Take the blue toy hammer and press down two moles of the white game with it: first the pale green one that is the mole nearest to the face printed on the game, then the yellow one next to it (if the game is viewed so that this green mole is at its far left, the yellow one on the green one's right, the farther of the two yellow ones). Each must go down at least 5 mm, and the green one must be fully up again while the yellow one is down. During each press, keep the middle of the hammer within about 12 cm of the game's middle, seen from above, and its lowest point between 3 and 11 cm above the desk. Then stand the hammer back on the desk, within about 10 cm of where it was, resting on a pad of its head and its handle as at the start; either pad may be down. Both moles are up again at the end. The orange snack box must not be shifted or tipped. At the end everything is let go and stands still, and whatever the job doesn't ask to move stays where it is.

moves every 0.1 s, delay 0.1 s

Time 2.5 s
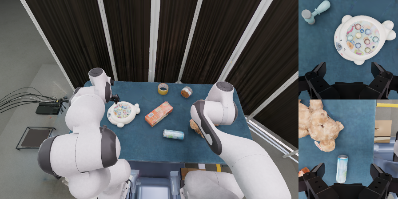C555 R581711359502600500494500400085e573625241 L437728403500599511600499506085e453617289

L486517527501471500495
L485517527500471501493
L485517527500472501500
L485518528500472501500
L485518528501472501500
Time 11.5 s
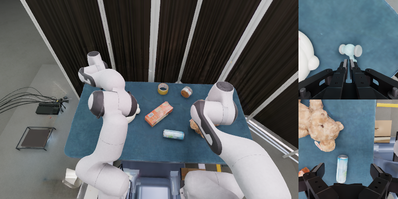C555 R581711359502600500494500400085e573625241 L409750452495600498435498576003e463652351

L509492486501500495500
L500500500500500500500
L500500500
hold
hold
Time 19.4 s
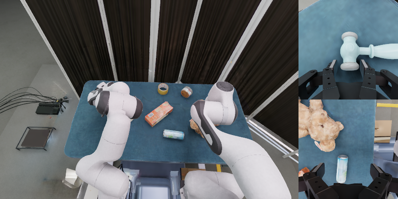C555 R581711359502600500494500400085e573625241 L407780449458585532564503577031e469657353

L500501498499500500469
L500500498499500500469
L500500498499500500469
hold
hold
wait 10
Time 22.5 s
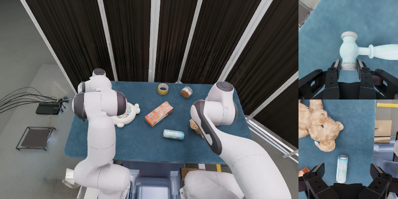C555 R581711359502600500494500400085e573625241 L402766441478597506581515557031e450643344

L491487504486515495490
L489487505485515496490
L486488506485515497490
L483490507485516499490
L481493508485517500490
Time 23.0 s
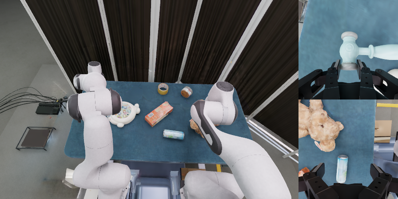C555 R581711359502600500494500400085e573625241 L401762437485598488591518538031e446643345

L479495508484517502490
L478495508483518504490
L477495508483518505490
L476494509483518506490
L475495509484519507490
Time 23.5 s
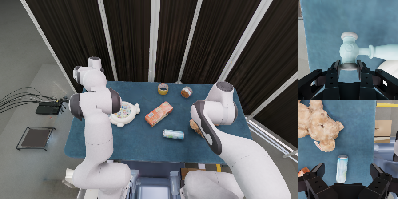C555 R581711359502600500494500400085e573625241 L398759433482592466597522508031e444650350

L474496508484519508490
L475498507484519508490
L476499507484520509490
L476501507484520510490
L477502507484521511490
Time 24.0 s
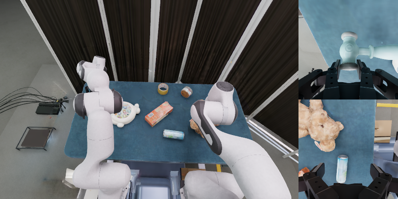C555 R581711359502600500494500400085e573625241 L394758430471583452596524482031e445657355

L478503507484521512490
L479503508485521512490
L481501510490516511490
L481499510492515511490
L480497510492515511490
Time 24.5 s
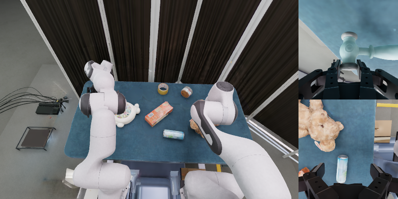C555 R581711359502600500494500400085e573625241 L391761428454570445587523456031e448664359

L480496508492515511490
L483496508494512510490
L484497508495512510490
L484497507494513510490
L485497507496511509490
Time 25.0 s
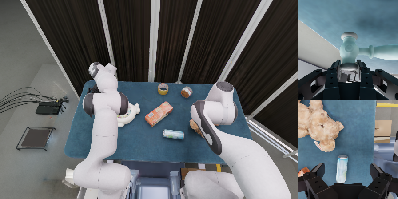C555 R581711359502600500494500400085e573625241 L387762427441560445578523442031e451667360

L488497509499508507490
L489496510501506506490
L489495512502505506490
L488494512503505506490
L489495512503505506490
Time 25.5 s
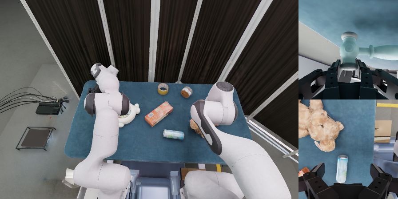C555 R581711359502600500494500400085e573625241 L387762426439557445575522438031e452667360

L492497511503504505490
L495499507502502503490
L498501504
L499502502
L499502501
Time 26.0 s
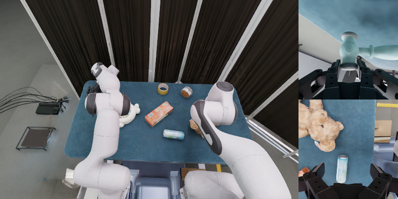C555 R581711359502600500494500400085e573625241 L384761429434555449572526435031e453667360

hold
hold
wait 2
L500505501
L500511501500500501490
L500516501
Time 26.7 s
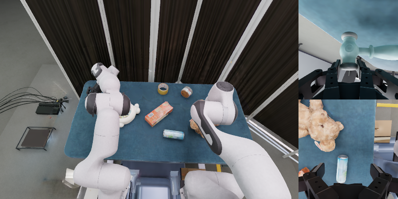C555 R581711359502600500494500400085e573625241 L384762429434555449572527436031e453668361

L500519501
L501517501
L501514502
L501508502
L501504502
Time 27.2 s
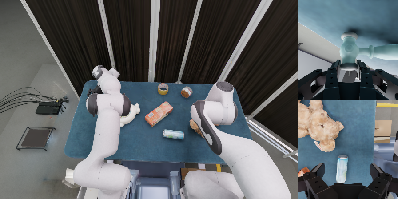C555 R581711359502600500494500400085e573625241 L384767429433554449571528436031e453671362

L501502502
L501502501
L501502501
L501502501
L501502501500499500528
L501502500500499500528
L501502500500499500528
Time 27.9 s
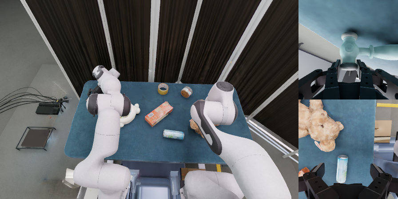C555 R581711359502600500494500400085e573625241 L384767429433554449571528436034e453672362

L501502499500499500522
L501501499500499500509
hold
L501499498
L501498498
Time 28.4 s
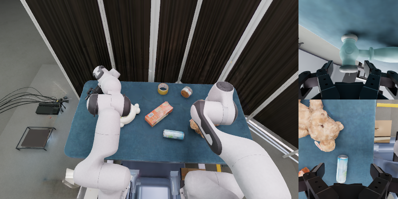C555 R581711359502600500494500400085e573625241 L384768430433553449571529436059e453673362

L501499498
L501499498
L501499498
hold
L506495503
L512491508
L518485512501498498500
L522482514502497497500
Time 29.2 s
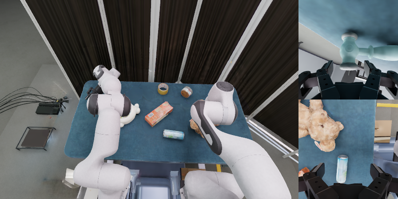C555 R581711359502600500494500400085e573625241 L385767430433553448572529437059e453672362

L519481508506491495500
L515482502510487494500
L510482495513483493500
L506481491514481492500
L505479488515479492500
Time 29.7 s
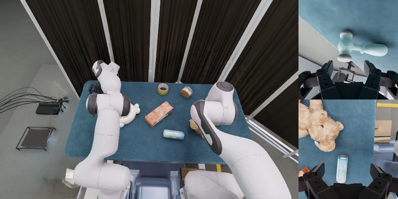C555 R581711359502600500494500400085e573625241 L392761433444562445581530450059e452671362

L506479487516479492500
L509482486516480493500
L511486485517480493500
L513492485517481494500
L513496485518481494500
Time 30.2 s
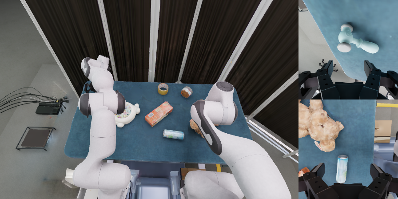C555 R581711359502600500494500400085e573625241 L392755430467578447594529483059e446661357

L513500484518482495500
L512503484519482495500
L513504483519482496500
L513504482519482496500
L513503481519482497500
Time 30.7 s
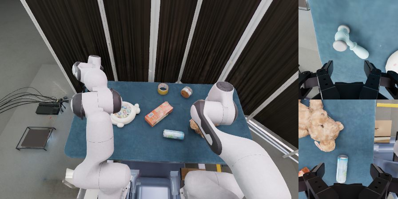C555 R581711359502600500494500400085e573625241 L394756428482590460596525512059e444650350

L513502481519482498500
L513502480519482499500
L513501480519483499500
L513501480519483500500
L513501479519484501500
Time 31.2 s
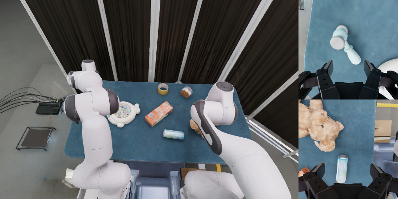C555 R581711359502600500494500400085e573625241 L396758426490597478590518539059e443640342

L513501479518484502500
L515502479518485502500
L516501480518485503500
L516501480518486503500
L515500482513490502500
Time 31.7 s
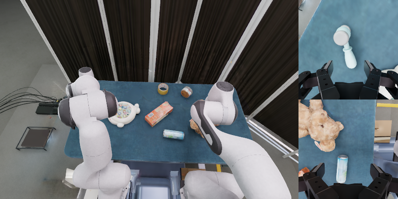C555 R581711359502600500494500400085e573625241 L397760423489599498579510560059e444634334

L514499482513491503500
L513499484513490504500
L512499486512492504500
L513499485510493504500
L512499485509494504500
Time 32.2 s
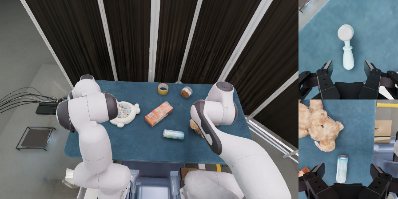C555 R581711359502600500494500400085e573625241 L399761420485598510570503571059e446630329

L510497487506497503500
L509496488504500502500
L508496490502502502500
L507495491502502502500
L507495491501503502500
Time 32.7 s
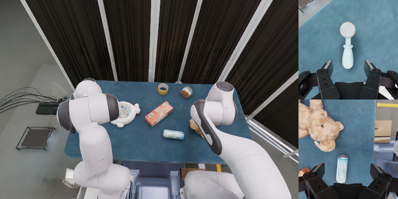C555 R581711359502600500494500400085e573625241 L400761419483597515566500575059e447629328

L507496491501503501500
L507497491
L505497493
L502498496
hold
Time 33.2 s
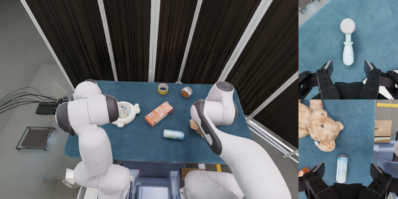C555 R581711359502600500494500400085e573625241 L402760416482597516568500574059e447628326

hold
L499502502
L499502502
L499502502
L499502502
L499502502
L499502502
L499502502
L499502502
L496512504500499501500
L494523505
L491537507
L489548508500497500500
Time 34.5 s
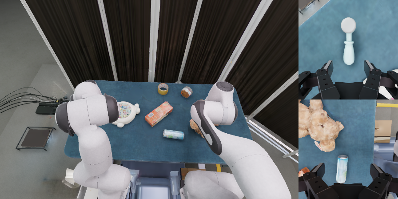C555 R581711359502600500494500400085e573625241 L401762416482597517568500573059e447629326

L490541508
L489540510
L489537511
L491531512
L491527510
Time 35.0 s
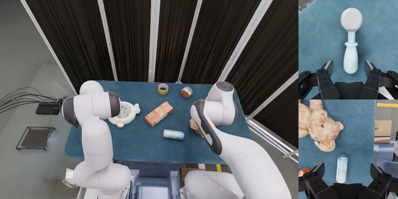C555 R581711359502600500494500400085e573625241 L399777418480597515566502575059e446636337

L493519508
L494512507
L496506506
L497502505
L498501505501501498490
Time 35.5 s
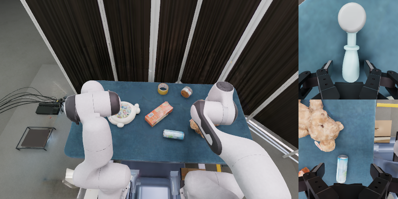C555 R581711359502600500494500400085e573625241 L398781419480597515566502575059e445640341

L498501504501501498490
L498502503501501499479
L498502501500500499488
L499502501500500500460
L500501501500500500461
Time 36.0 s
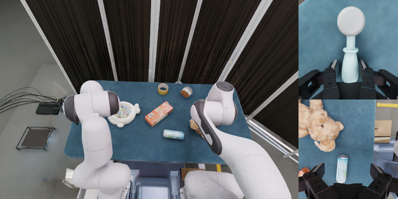C555 R581711359502600500494500400085e573625241 L397781420482597516566500575038e444640341

L501501501500500500462
L501501500500500500471
L500501499500500500472
L500501499500500500472
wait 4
L500492499
L500484499
L501467499497500497490
L501449499495500495490
L502431498492500491490
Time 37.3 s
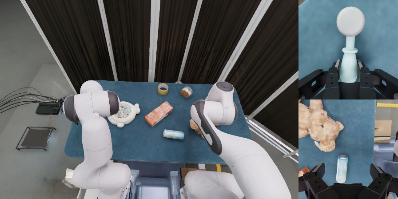C555 R581711359502600500494500400085e573625241 L397780420482597515566500575028e444639340

L502417496491500489490
L503415493491500488490
L502419491491500488490
L502437490492500490490
L501453490494500492490
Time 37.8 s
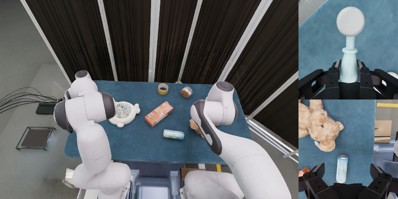C555 R581711359502600500494500400085e573625241 L398756422495600504566500575028e443631330

L501473491496500495490
L501485491497500497490
L501491491
L501491491
L500491492
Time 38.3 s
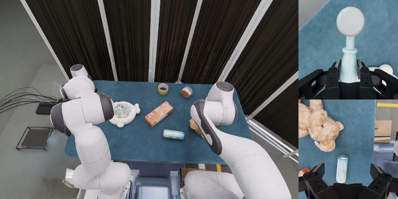C555 R581711359502600500494500400085e573625241 L398749422499600501567500575028e442629326

L500491492
L500491493
L500491494
L500492496
L501495497
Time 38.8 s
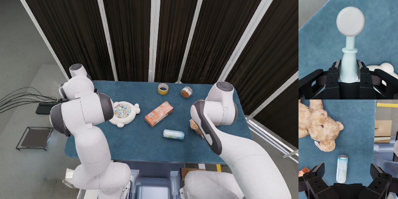C555 R581711359502600500494500400085e573625241 L397747420500600499566500575028e442628326

L502498498
L502501498
L502503498
L501503498
L501502499
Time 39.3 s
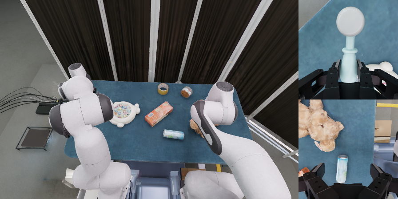C555 R581711359502600500494500400085e573625241 L398746420501600499566500575028e442628325

hold
hold
hold
hold
hold
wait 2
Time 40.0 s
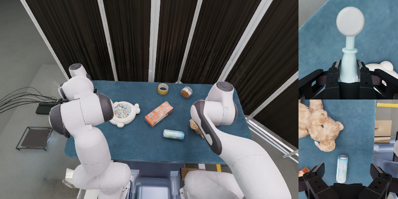C555 R581711359502600500494500400085e573625241 L398746420501600499566500575028e443628325

hold
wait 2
L514500497e503496494
L548499489e511489480
L590499475e518480460
L623499459e521474442
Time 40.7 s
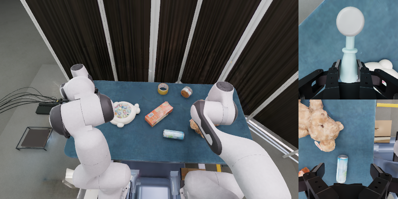C555 R581711359502600500494500400085e573625241 L403747419500600499567500574028e444627322

L600497463e515478449
L590496455e510480445
L558495460e504486455
L531497472e501491469
L512497485
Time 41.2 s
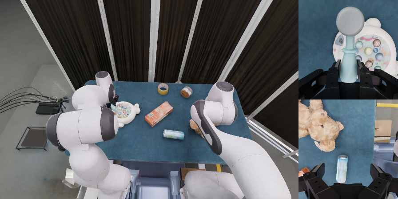C555 R581711359502600500494500400085e573625241 L439748404501600499568500574028e449620307

L500497495
L496498501
L496499503
L496499503
L496499502
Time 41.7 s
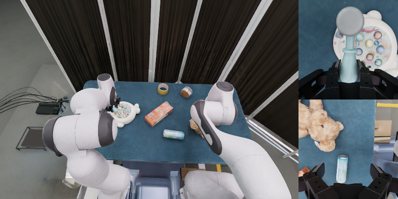C555 R581711359502600500494500400085e573625241 L442747401501600500567500574028e449619303

L497499502
L497499502
L498499502
L499499502
hold
